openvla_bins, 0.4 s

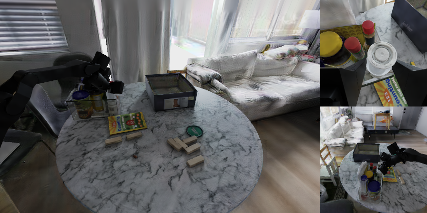R -265 -82 826, 8 24 97, 99 11 -11, 42. Camera 561, 3 -83 -56

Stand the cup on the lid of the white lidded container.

128 132 130 128 128 128 110
